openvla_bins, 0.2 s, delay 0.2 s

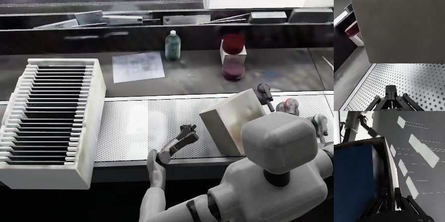R 405 132 1289, -96 -26 -11, 19 -31 -93, 15. L 136 76 1446, 65 -53 55, 58 81 9, 0. Camera 1333, 0 -55 -84

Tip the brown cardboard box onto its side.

125 125 128 130 126 130 0 143 116 143 127 131 129 0
